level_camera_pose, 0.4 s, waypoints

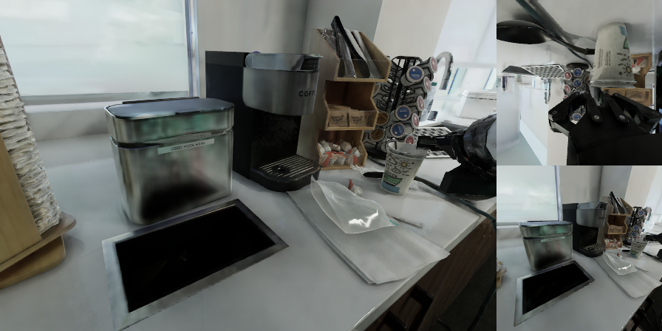R 454 186 570, 9 37 92, -100 0 10, 18. Camera 320, 2 42 91, 100 -5 0
R613546392509537592400500510018

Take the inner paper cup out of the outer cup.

R614546392509537592400500510018
